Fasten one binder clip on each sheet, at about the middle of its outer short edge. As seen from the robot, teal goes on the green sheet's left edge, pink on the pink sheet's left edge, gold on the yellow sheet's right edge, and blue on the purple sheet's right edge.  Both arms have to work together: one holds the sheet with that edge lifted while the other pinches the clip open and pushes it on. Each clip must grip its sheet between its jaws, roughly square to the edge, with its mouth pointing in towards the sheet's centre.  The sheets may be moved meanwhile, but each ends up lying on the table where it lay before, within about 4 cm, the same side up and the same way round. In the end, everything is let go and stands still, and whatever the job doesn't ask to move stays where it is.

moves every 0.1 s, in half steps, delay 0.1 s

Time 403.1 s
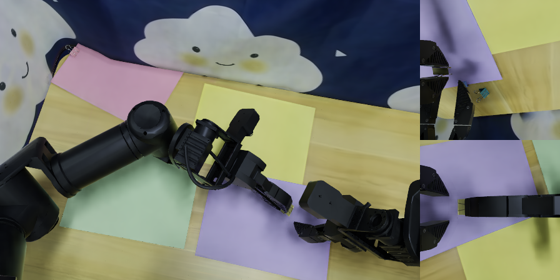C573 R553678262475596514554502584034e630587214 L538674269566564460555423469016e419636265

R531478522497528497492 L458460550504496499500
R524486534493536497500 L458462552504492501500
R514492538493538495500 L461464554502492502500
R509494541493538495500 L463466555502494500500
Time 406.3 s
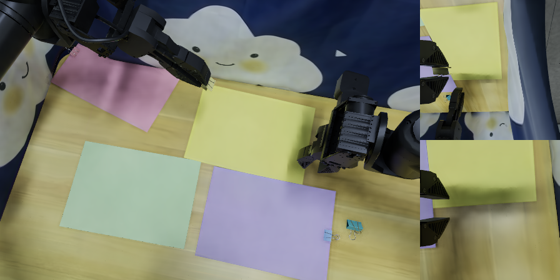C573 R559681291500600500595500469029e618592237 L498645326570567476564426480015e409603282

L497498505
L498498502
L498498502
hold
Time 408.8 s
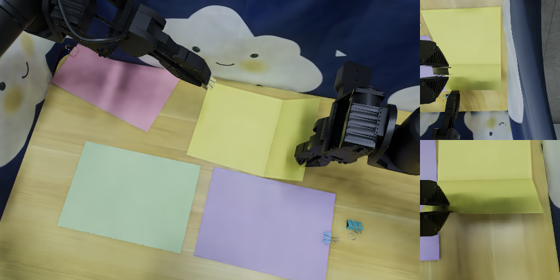C573 R551671293490600502595510469009e618590238 L498644326570567477564426479015e407597283

R472460512
R469464515505500505492
R454458516503500505492
R461460517
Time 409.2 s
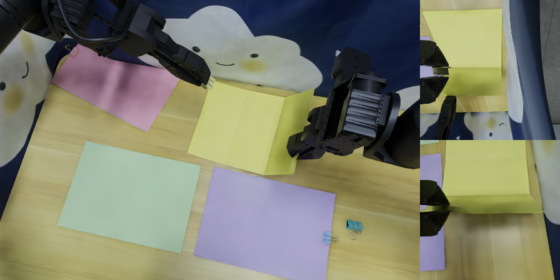C573 R543663295486599504594514469009e616588241 L498644326570567477564426479015e407596283

R459466517503498505492
R453466521503500505492 Le491486498
R440464524504500507492e472508531 L508502498502498502500e494486499
R436470524504500507492e468512532 L514506497
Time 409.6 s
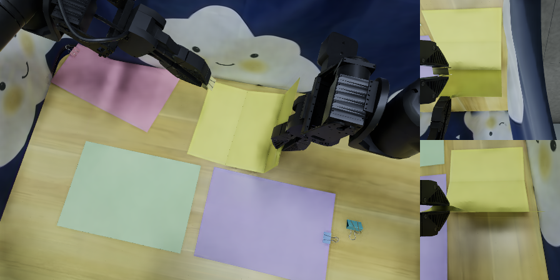C573 R534656299483598505594518470009e612587246 L499645327570568478565427479015e407595283

R433482523502500510492 L524508489500502502500
R435488520502500508492 L526512490
R460494513 L519508492
R461498511501500506492 L515508493498500502500
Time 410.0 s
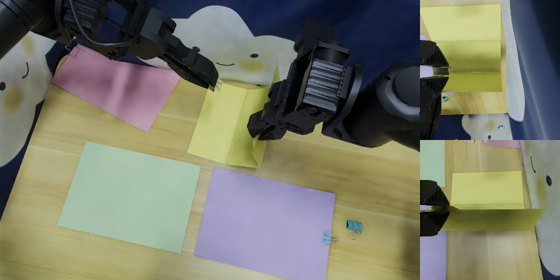C573 R522654302478597506593523471009e606589251 L503646325569569478565428478015e407595283

R460500515501502506492 L517508492
R460500515503500505492 L519506492
R474498512e485520507 L511502495
R481502508501502504492e487522505 L507504496
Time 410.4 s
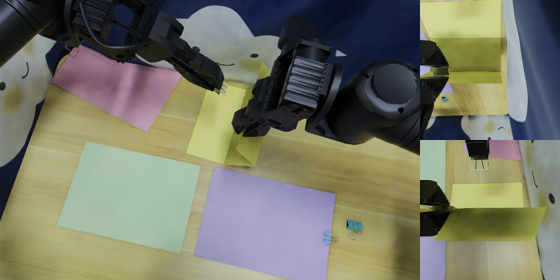C573 R516654305475597508592526471009e602590254 L505647325568570478566428479015e408595283

R479504507 L507506496
R481504508 L507506494
R481502508503500503492 L507506494500500502500
R483504508 L505504497e498490500
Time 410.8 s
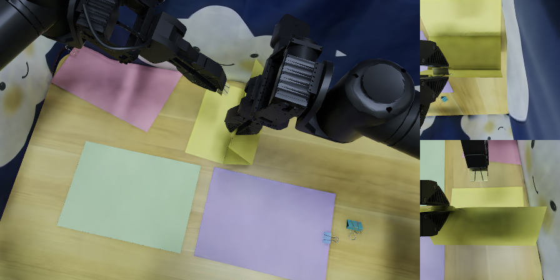C573 R512655306473596509591528471009e600592255 L506648324568570478567429479015e408595284

R487504505 L505502497
R485504505 L504500499
R489504505500500502492e492516502 L503502497
R495502503e496516499
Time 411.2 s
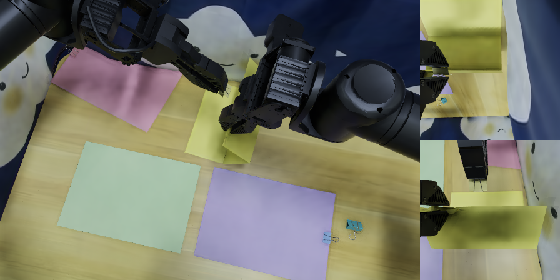C573 R510656306472596509591529471009e599593256 L507648324567571478567429478015e408594284

hold
hold
hold
hold
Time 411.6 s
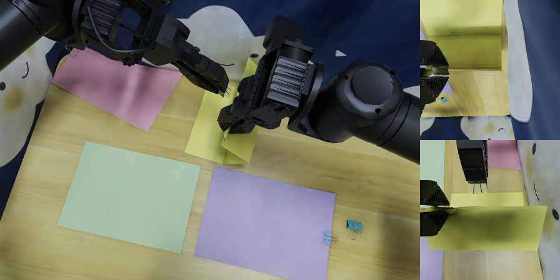C573 R510656306472596509591529471009e598595256 L507648324568570478567429479015e408594284

hold
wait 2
L508506498
L516514497
L519518492
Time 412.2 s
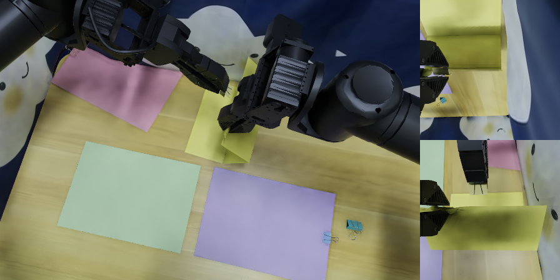C573 R509656307472596509591529471009e598595256 L509650324568571479567429479015e409595284

L518518490
L517516492
L517514492
L513512495
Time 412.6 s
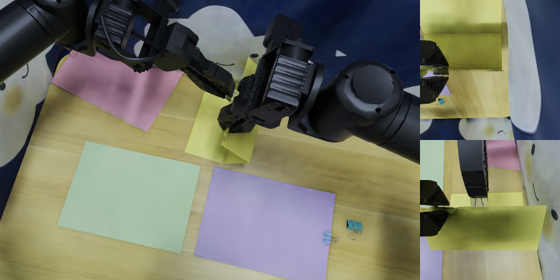C573 R509656307472596509591529471009e598595256 L511653323567571479567429479015e410596284

L511510495
L507504496500500500520
L503500497500500500520
L502500498500500498515
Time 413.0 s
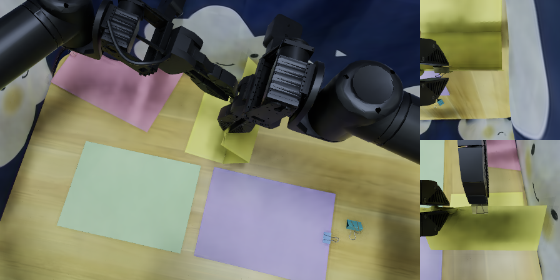C573 R509656307472596509591529471009e598595256 L513654322567571479567429478031e410597284

L500500500500500498506
hold
L502498500
L486484503
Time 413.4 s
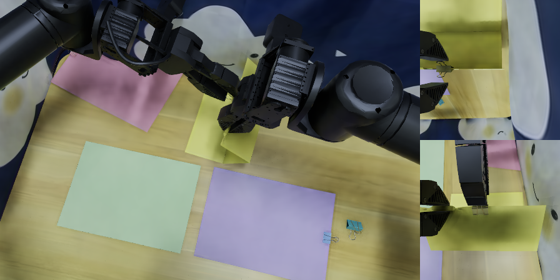C573 R509656307472596509591529471009e599595255 L513654322568570479567429478034e409597284

L471468508
R523494493499500496492 L452468517501496504513
R546486486497500495492 L443480512499492506513
R562484482496500493492 L443498502497482515510
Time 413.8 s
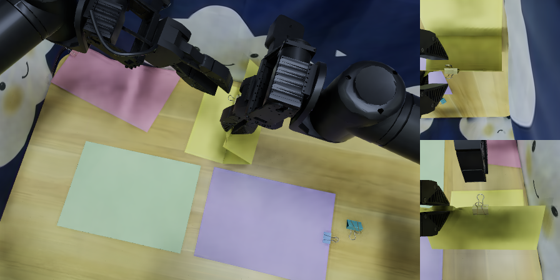C573 R515655304475597507592526471009e602594253 L503649324566573481571431483044e404594281

R564488484498500492492 L450508497495474522500
R563496480498500492492 L458514485495474524500
R565502480498502492493 L459520482495474524500
R565510480498502492492 L463522480495474522500
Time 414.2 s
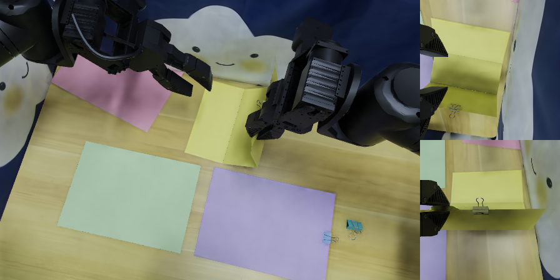C573 R527655301480598506593521470009e608592249 L494652323557582490582443499047e395591275

R565518478498500492492 L465522481495472522500
R563526478498500492492 L467524479495472524500
R561534478496500493492 L467524479495474524500e476512475
R554540478497500495492 L467524479495474522500e483516479
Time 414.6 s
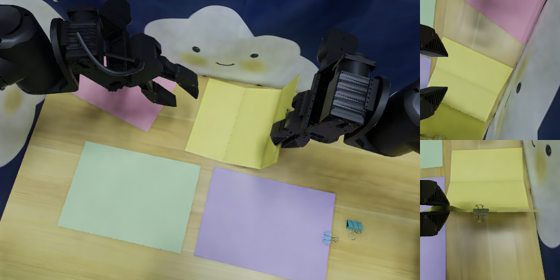C573 R540660297486599505594515470009e614592242 L485657320541591498589460522047e388591269

R553544480497500495492 L469526480494472520500
R549548479496500493492 L469526480495472522500
R547550481496502493492 L467528479495474524500
R541554483497502495492 L467528479495474524500
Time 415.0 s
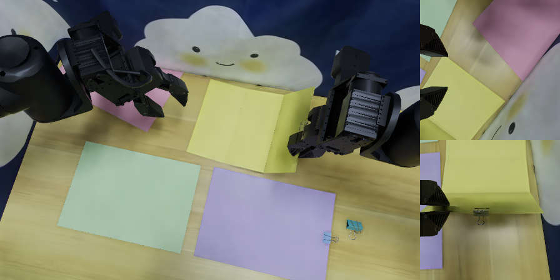C573 R549668294490599504595511470009e617594238 L479662317528596501588474540047e387593268

R540558485497500495492 L467528479495472524500
R533562484494498493492 L469528478495474522500e510522508
R530566487494498491492 L467528479495474522500e514526509
R520566489496496493492 L467526483495472522500
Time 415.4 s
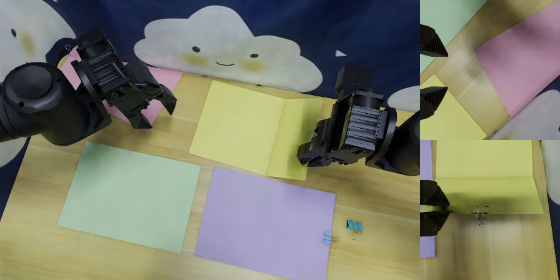C573 R556680293495600502596505471009e618596236 L470668314510599502580491559047e389595269

R514564489496496493492e490510510 L467524483495472522500
R508552490496498493492e488508513 L481516488497484513500
R505540497499500494492 L497506495
R500520500500500498521
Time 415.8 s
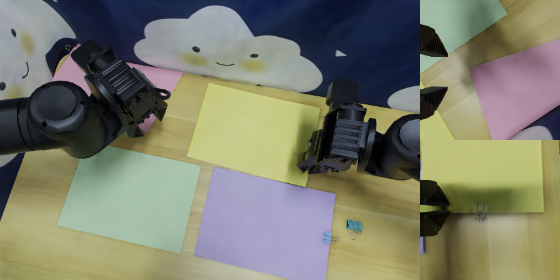C573 R558690292500600501596500473009e616599237 L466670312500600500573500569047e391597271

R499508496498500500521
R500502498498500500517
R500502498500500500507 Le501486504
R504474489500500500512 Le501484504
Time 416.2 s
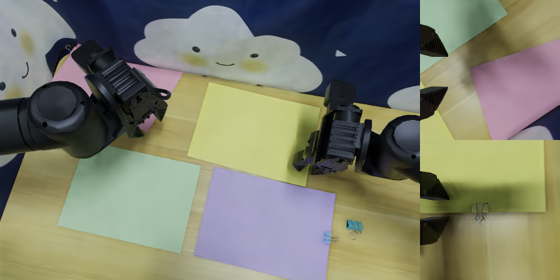C573 R558691292500600500596500473027e616598237 L466671312500600500573500569047e391597271

R510446479500500500510
R525438474500500502517
R533446464502498502513
R528468471502498500509
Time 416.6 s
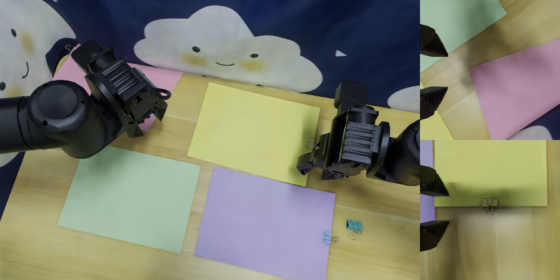C573 R563681285500600500597500474045e621594231 L466670312500600500573500568047e391595272

R525474466e525472466
R533472454e528470453
R543474445
R543480443500498500500
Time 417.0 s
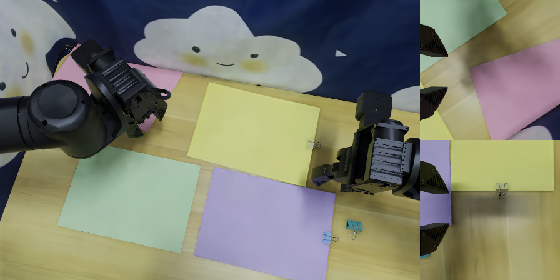C573 R568676277500600500597500474047e626590222 L466670312500600500573500568047e391595272

R542486442
R541488444500498500500
R525494466
R523496472
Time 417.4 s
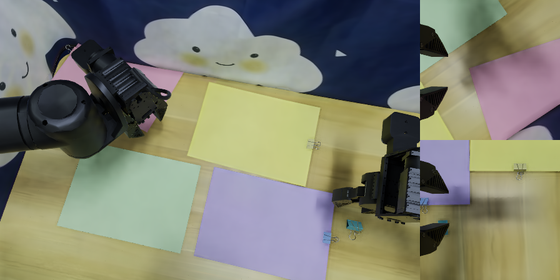C573 R576674267500600500597500476047e631587210 L466670312500600500573500568047e391595272

R524498468
R525500466
R515500476500498500500 Le500488502
R512504479 Le500488502
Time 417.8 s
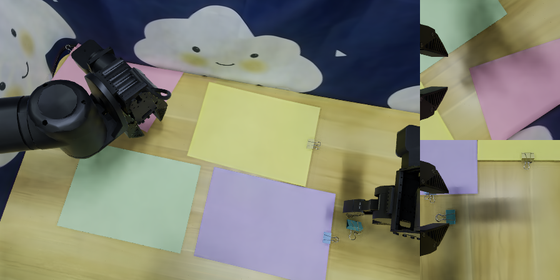C573 R580674261500600500597500477047e632585203 L467671312500600500573500569047e391595272

R510506481
R510508481
R509506484
R509506484
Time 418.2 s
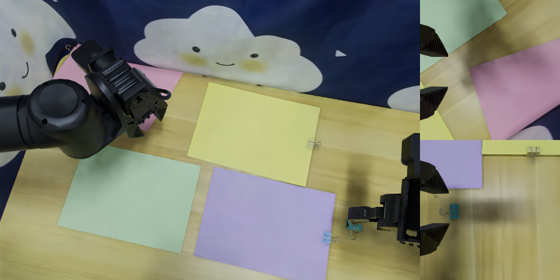C573 R582675259500600500597500477047e632585199 L466670312500600500573500568047e391594272

R507506484
R507506484
R506506489
R503504493
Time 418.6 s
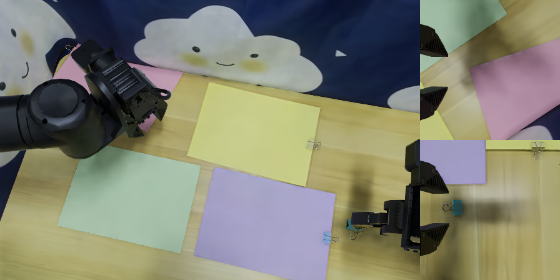C573 R584676256500600500597500477047e632585197 L466670312500600500573500568047e391594272

R499502496
hold
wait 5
R500520510500496500500
R498542521
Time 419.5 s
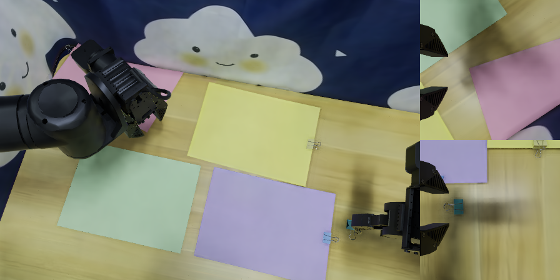C573 R584677257500600501598500478047e632585198 L466670312500600500573500568047e391594272

R498556517498496500500
R498562511
R501554504
R500546500
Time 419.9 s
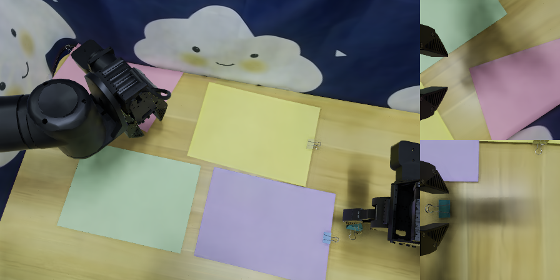C573 R584688260500600500598500480047e632588203 L466670312500600500573500568047e391594272

R500532498
R500524498
R500512500500498500474
R500504502500498500474
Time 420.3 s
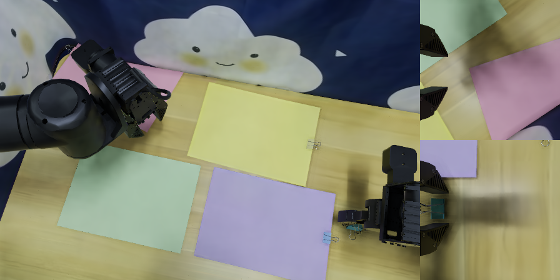C573 R584693259500600500598500480042e631590205 L466670312500600500573500568047e391594272

R498500502500500500480
R498500502500500500492
R500500502500500500492
R500500502500500500492
R500482500
R500464500
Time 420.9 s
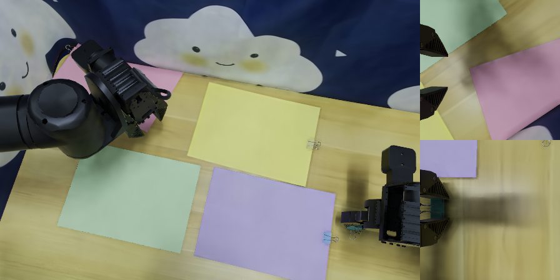C573 R583692259500600499598500480030e631589204 L466670312500600500573500568047e391594272

R501442506
R502434508
R502458508
R501484506
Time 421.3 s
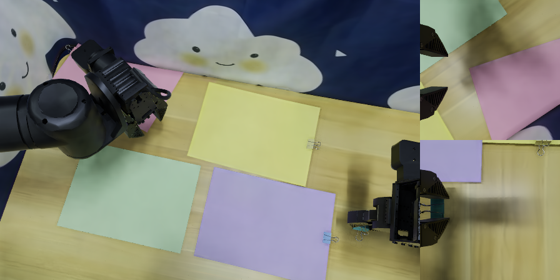C573 R583683259500600500598500480030e632587202 L466670312500600500573500568047e391594272

R500496502
R500496502
R500496502
hold
hold
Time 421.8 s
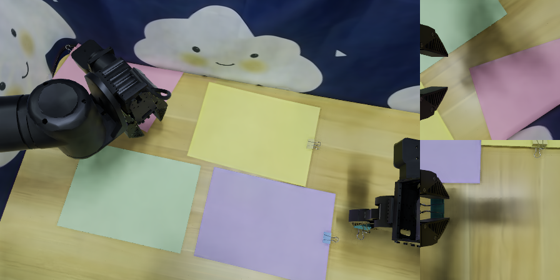C573 R583682260500600500598500480030e631587204 L466670312500600500573500568047e391594272

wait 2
R478494513500492500490
R457490526500484500490
R443490537500478500490
R443490539500478500490
R442492542500476500490
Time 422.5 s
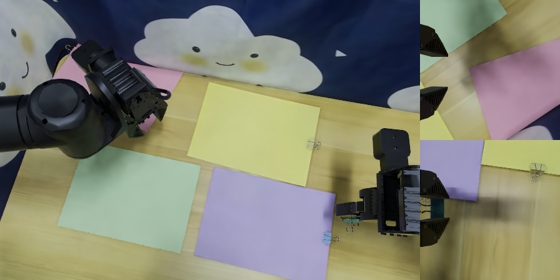C573 R574680265500600499600500493030e629589213 L466670312500600500573500568047e391594272

R442492542502476500490
R441494540502478500490
R441494540500478500490
R441494540500478500490
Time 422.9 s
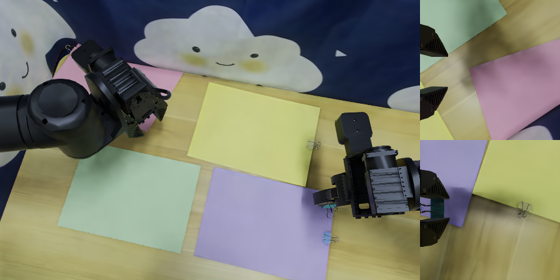C573 R561679274500600500599500512030e623591229 L466670312500600500573500568047e391594272

R442496542500478500490
R443498539500478500490
R441498540500478500490
R439498540500478502490
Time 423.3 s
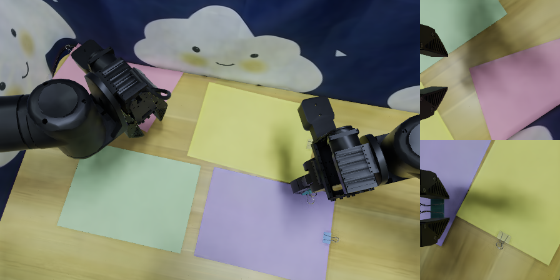C573 R551678280501600499597500526030e615591241 L466670312500600500573500568047e391594272

R439500540500478502490
R442502542502478500490
R441504540502478500490
R441506540500478500490
